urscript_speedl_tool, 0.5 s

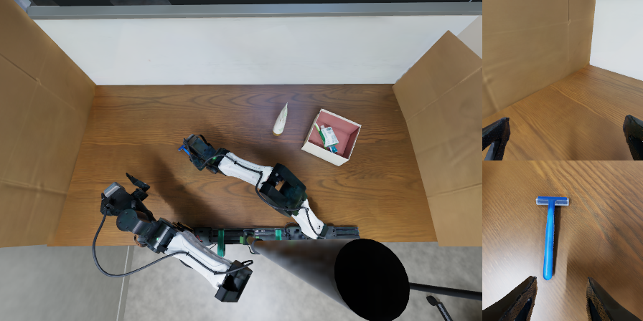R -182 830 314, -45 79 41, 67 1 74, 40. L -409 667 141, -71 9 70, 70 0 71, 92. Camera 903, 0 95 33, 100 0 0

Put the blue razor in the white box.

speedl(in_tool([0.003, -0.016, 0.013, 0.01, 0.01, -0.02]), a=5) # right
rq_move(146) # right
speedl(in_tool([0.000, 0.000, 0.000, 0.00, 0.00, 0.00]), a=5) # left
rq_move(0) # left
